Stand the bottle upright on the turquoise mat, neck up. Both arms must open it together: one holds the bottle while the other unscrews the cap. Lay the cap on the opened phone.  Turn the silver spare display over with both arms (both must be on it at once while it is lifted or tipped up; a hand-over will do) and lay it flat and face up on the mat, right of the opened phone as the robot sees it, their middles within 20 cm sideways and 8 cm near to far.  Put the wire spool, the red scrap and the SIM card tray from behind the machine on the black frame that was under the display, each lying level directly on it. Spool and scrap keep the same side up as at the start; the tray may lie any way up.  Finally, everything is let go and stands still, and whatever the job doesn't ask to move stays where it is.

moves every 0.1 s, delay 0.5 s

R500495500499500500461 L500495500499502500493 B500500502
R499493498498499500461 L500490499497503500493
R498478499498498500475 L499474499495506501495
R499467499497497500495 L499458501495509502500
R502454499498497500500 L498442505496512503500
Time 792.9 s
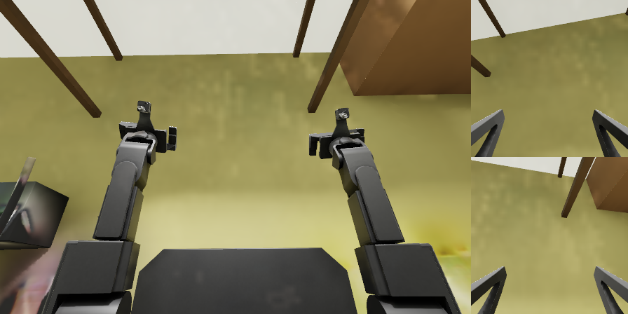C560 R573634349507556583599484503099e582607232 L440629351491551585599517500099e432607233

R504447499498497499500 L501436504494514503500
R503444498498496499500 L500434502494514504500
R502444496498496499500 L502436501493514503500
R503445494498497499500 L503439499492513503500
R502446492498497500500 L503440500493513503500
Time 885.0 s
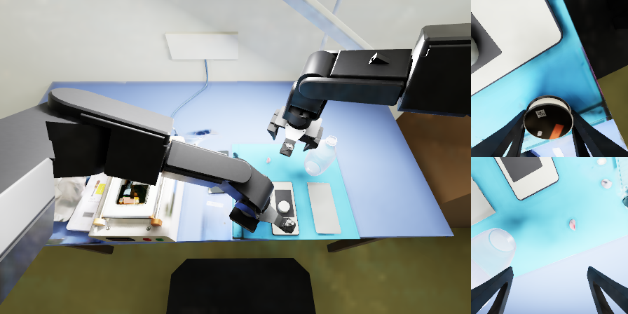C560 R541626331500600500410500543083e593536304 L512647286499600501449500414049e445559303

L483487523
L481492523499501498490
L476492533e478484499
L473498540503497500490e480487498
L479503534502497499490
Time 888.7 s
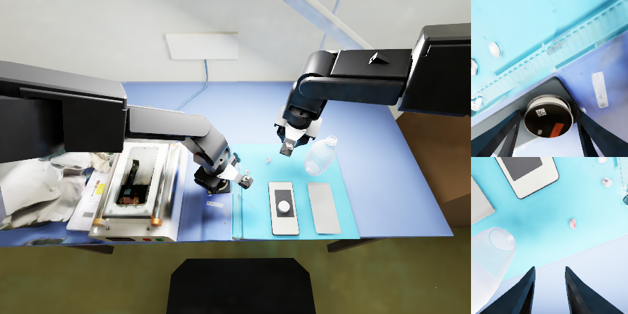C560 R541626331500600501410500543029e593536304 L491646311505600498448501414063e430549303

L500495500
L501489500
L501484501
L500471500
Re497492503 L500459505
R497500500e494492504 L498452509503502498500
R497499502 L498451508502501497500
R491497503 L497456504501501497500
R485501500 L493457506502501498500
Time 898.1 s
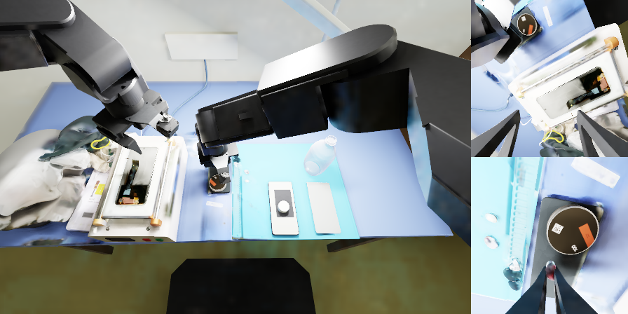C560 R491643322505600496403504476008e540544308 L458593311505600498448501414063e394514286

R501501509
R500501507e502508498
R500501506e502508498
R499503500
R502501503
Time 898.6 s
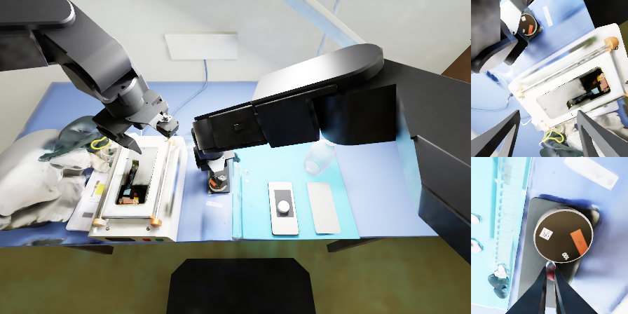C560 R490646321505600496404504474008e539548307 L458593311505600498448501414063e394514286

R502500505
R502500505
R501500504
hold
hold
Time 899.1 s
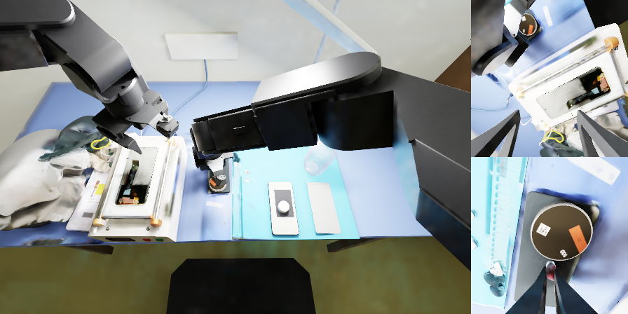C560 R488646322505600497404504472008e540550306 L458593311505600498448501414063e394514286

hold
hold
R500499500500500500522
R500499500500500500522
R500499500500500500515
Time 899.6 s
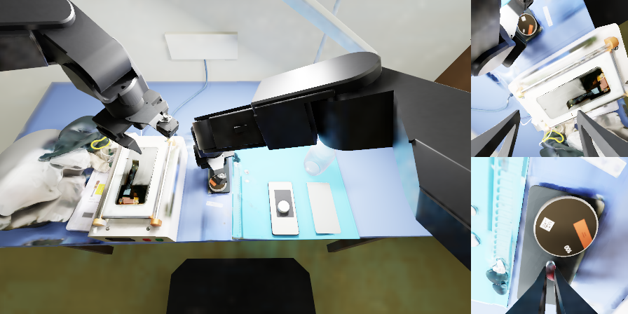C560 R489646323506600498404505474008e540550306 L458593311505600498448501414063e394514286

hold
hold
hold
hold
R500497500
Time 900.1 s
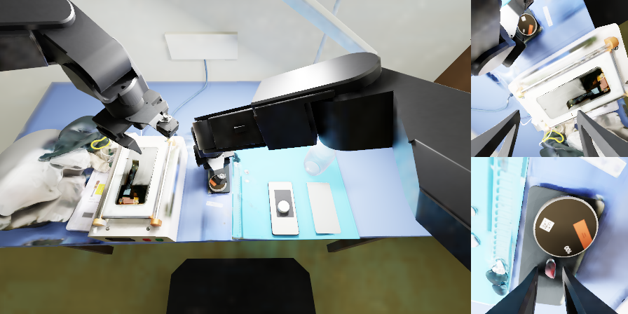C560 R489647323506600498404505474028e540550306 L458593311505600498448501414063e394514286

R500495500
R499490500
R499487500
R499481500498502502500
R501478502497506503500e518494505
R506480506495510505500e524498505
R506483504493512507500
R510485505492514506500
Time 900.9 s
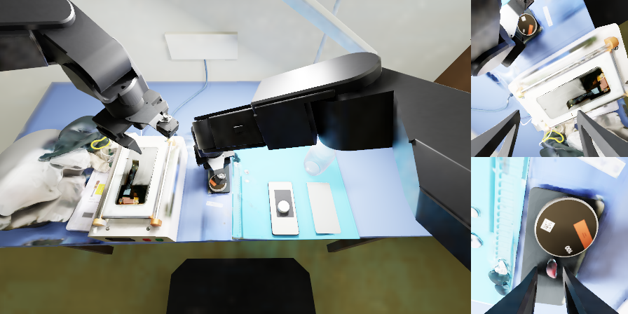C560 R489646323506600497403505475028e540550306 L458593311505600498448501414063e394514286

R509486505492514507500
R511488508492515507500
R514492508491516507500
R515495507491516507500
R518497509491517506500
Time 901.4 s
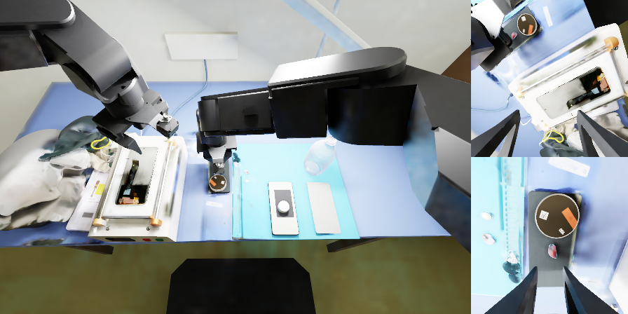C560 R491637324497599486400496494028e549549308 L458593311505600498448501414063e394514286

R519497512491517506500
R518497512491517506500
R519499512491517506500
R519500511492517506500
R520501511491518505500
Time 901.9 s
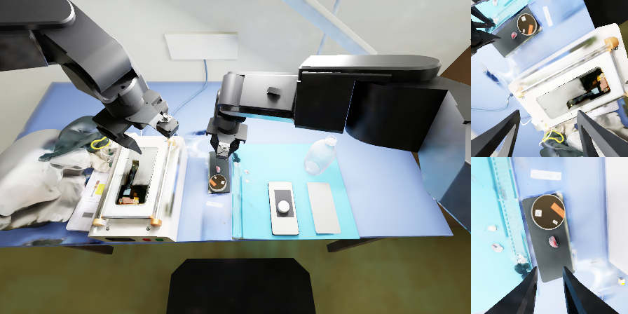C560 R494632326481595475403485518028e559550308 L458593311505600498448501414063e394514286

R519500511491517505500
R519500513491517506500
R519501512491517506500
R522503512491518505500
R521503511491518505500
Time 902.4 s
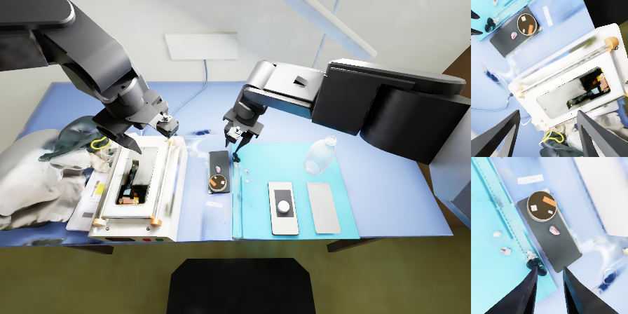C560 R501630331460585467416479550028e570555306 L458593311505600498448501414063e394514286

R520503512491517506500
R520504512491517506500
R520505511491518505500
R521505511491518505500
R520506511490517506500
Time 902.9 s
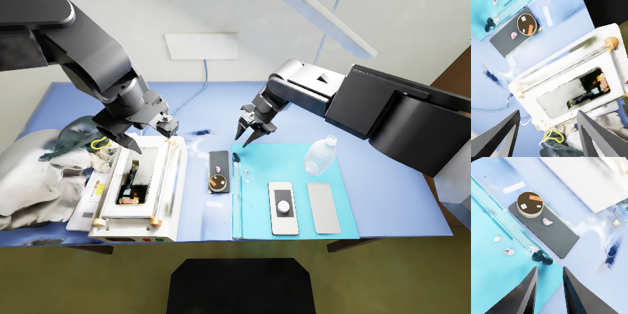C560 R507630335441574468436481574028e577559302 L458593311505600498448501414063e394514286

R520507511491517505500
R515506507494511502500
R514506504495508502500
R512505505495509502500
R512506506495509503500
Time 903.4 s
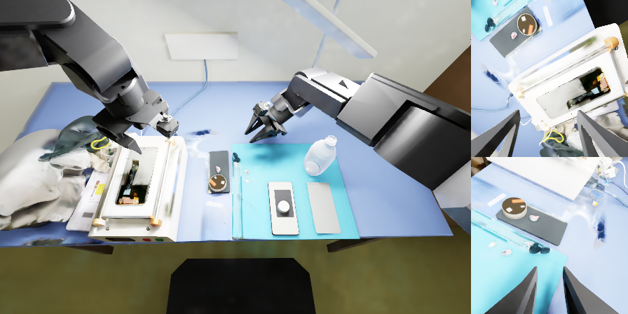C560 R512630340426563475459487590028e582564299 L458593311505600498448501414063e394514286

R511506502497506502500
R511507503498505500500
R508505503498504501500
R509506504497505501500
R507506503498503500500
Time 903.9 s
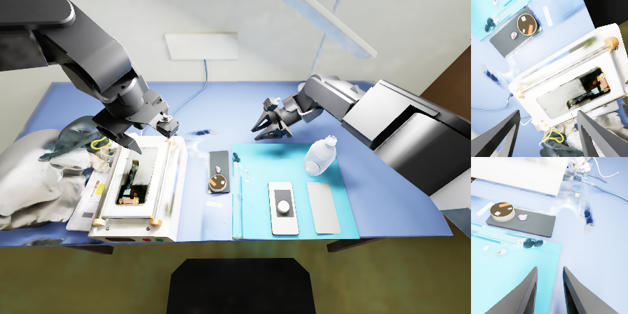C560 R517632343418554483477496597028e583567297 L458593311505600498448501414063e394514286

R504504503
R502502502
hold
R497499500
R497499500
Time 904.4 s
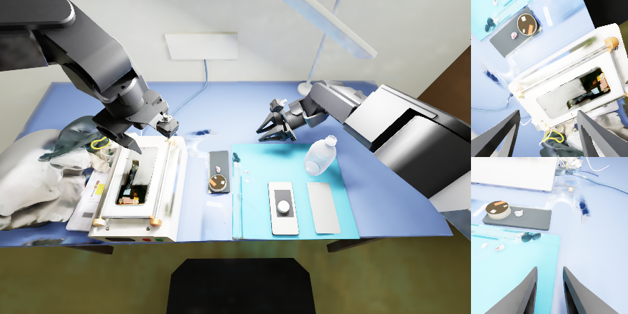C560 R521635345416552487484499599028e584568296 L458593311505600498448501414063e394514286

R497499500
R497499500
R497498501
R498498501
R500498502
R501498502
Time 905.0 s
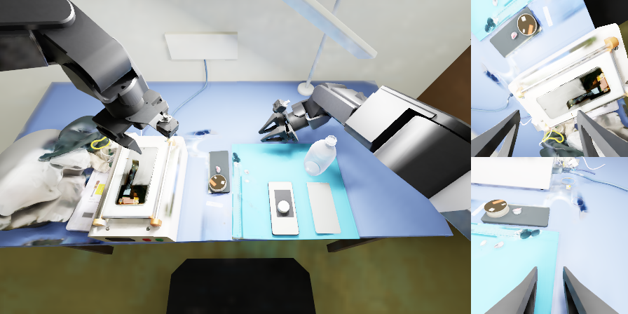C560 R522636345415552488485500599028e584567296 L458593311505600498448501414063e394514286

hold
hold
hold
B504503506
B506506511
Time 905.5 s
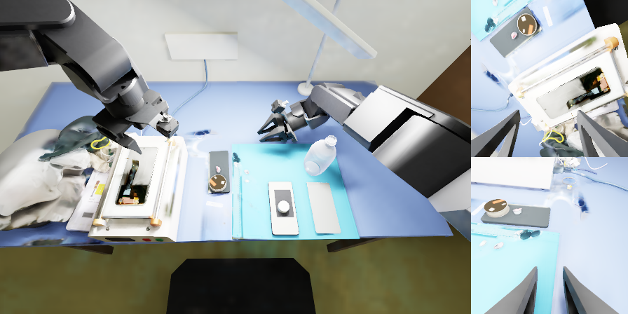C560 R521636345416552487484499599028e583567297 L458593311505600498448501414063e394514286

B509509516
B511511518
B512512520
B512512520
B512512520
B512512520
B512512519
B512512519
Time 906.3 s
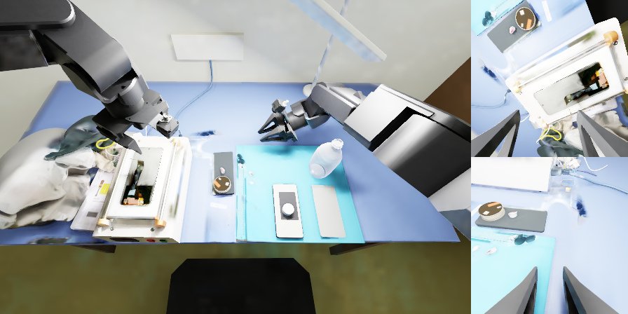C559 R521629352416553485482499598028e584560305 L459587317505600498451501413063e396508290

B512511519
B512511519
B512511520
B512511520
B512512520
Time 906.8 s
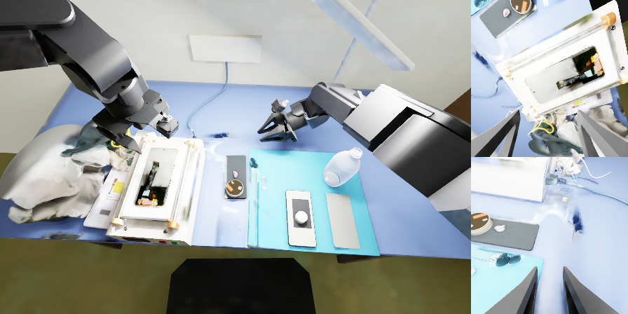C560 R517636348416553486483499599028e579568301 L454594314505600498450501414063e391515287

B512512519
B512512519
B512512519
B512511520
B512511520
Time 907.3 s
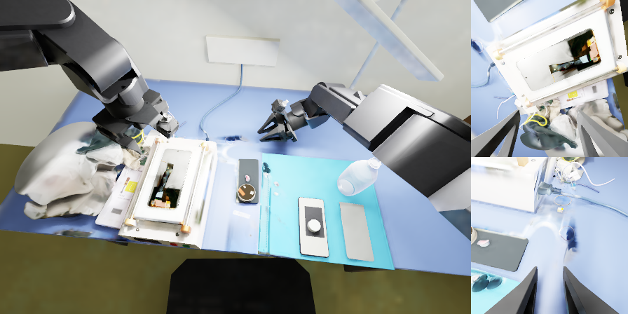C559 R516630350416553485482499598028e579561303 L454587315505600498450501413063e391508288

B512511520
B512512520
B512512519
B512512519
B512511519
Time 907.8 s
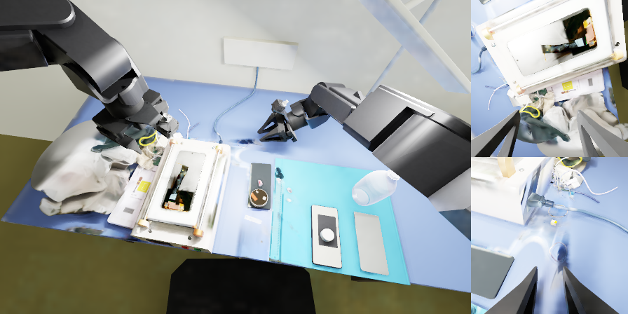C560 R516633346416553486483499599028e578565299 L453591312505600498450501414063e390512286

B509508514
B506506508
hold
hold
hold
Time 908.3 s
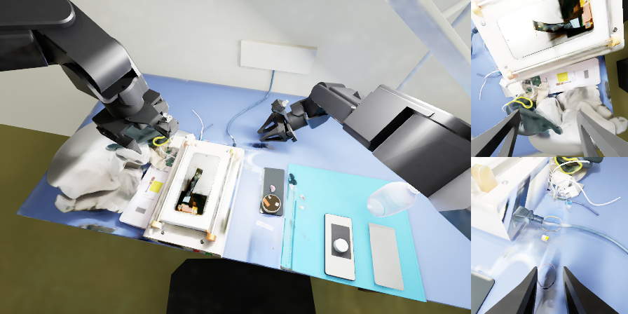C559 R518635352416553487484499599028e580567304 L454593319505600498449501414063e392514293

hold
hold
R498502498
R496505496
R491510491
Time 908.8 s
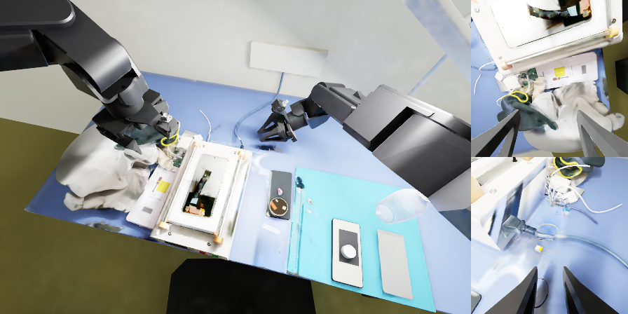C560 R519633348416553487485499599028e581565300 L456591315505600498448501414063e392512289

R487514487
R485512485
R483508487
R484504492
R485504492
R486506491
R487505492
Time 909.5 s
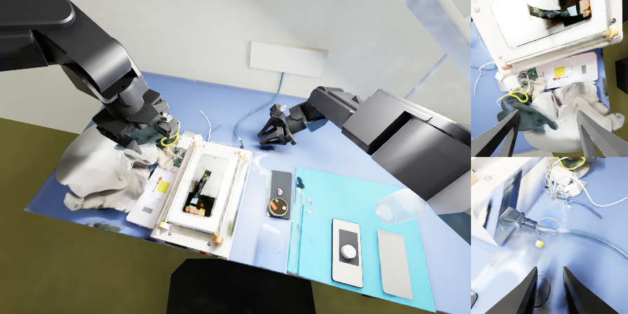C560 R518639346417555488485500599028e580567299 L456591315505600498448501414063e392512289

R489503493499501502500
R490504493
R490504492
R491504494
R491502495
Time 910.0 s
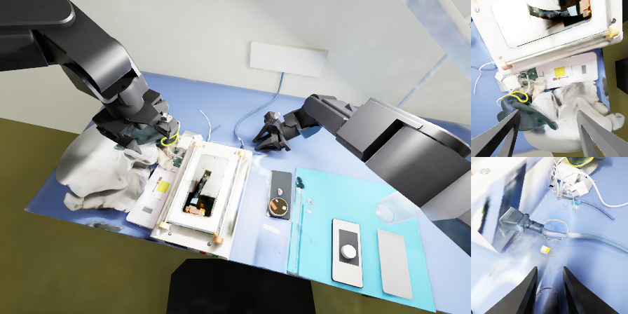C560 R515641344417555488485499599028e579569297 L456591315505600498448501414063e392512289

R492502495
R495502495
R496502495
R496502495
R496502495
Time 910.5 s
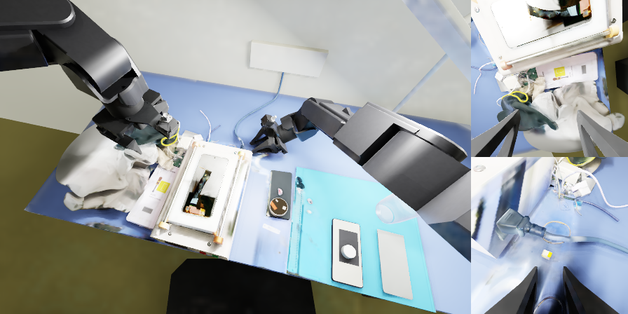C560 R512642343417554489485498599028e578571296 L456591315505600498448501414063e392512289

R496501497
R497499499
R498499500
hold
hold
hold
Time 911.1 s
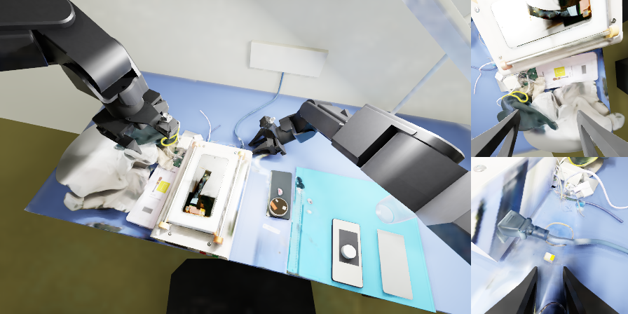C560 R512643342416554488485499599028e578572296 L456591315505600498448501414063e392512289

R497500500
R494501499
R495501499
R495502498
R496504498
R497504498
R496504498
R496505498
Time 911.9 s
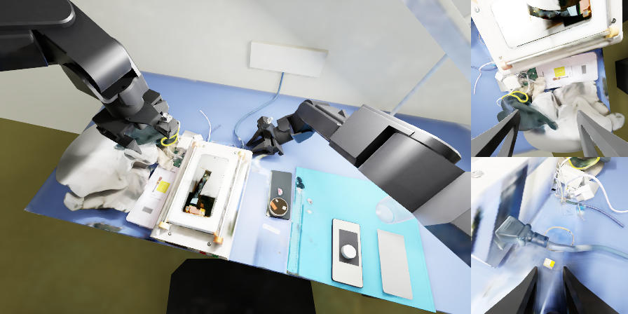C560 R510643342416553488485499599028e577572296 L456591315505600498448501414063e392512289

R497504498
R499505498499500499500
R501506499
R502508499
R503508500
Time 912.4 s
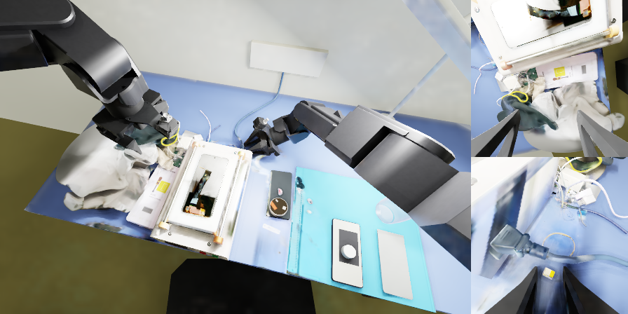C560 R507643342416553488485498599028e575573296 L456591315505600498448501414063e392512289

R504508500
R504508500
R504506501
R500500500500500500500
hold
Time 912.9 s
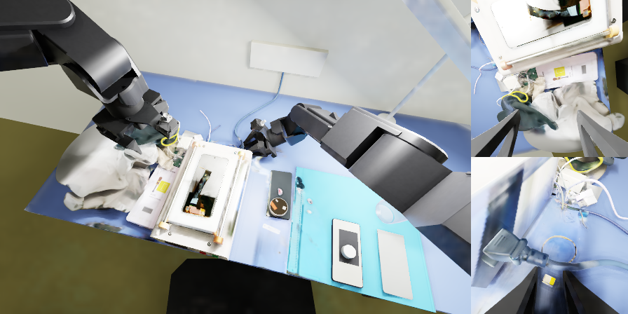C560 R505645341415551488485499599028e572573297 L456591315505600498448501414063e392512289

hold
R502501501
R503501501500500499478
R502500501500500499478
R502500501500500499489
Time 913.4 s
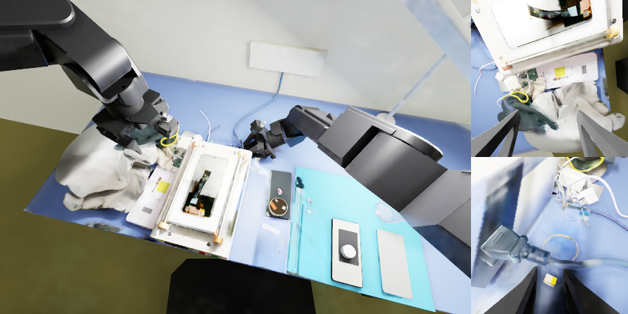C560 R505645341414550488485499599029e571573297 L456591315505600498448501414063e392512289

R501499500500500500494
R501500500500500499495
R501499500500500499495
R502499501
hold
hold
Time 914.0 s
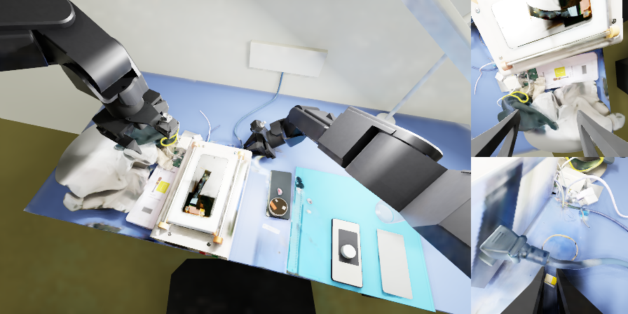C560 R505645341414550488486499599013e571573297 L456591315505600498448501414063e392512289

R502499501
R503497501
R505496501
R508493502
R513492502
R520488501
R523484498500500499490
R527483489500500497490
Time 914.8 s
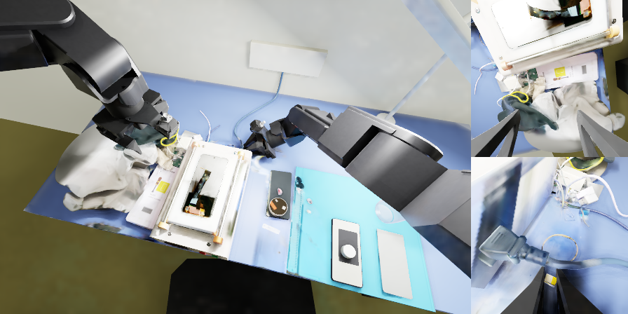C560 R505645341415551488485499599013e572572297 L456591315505600498448501414063e392512289

R527483482501500496490
R520485483
R518488481501499498490
R519490478500499495490
R524491474501500496490
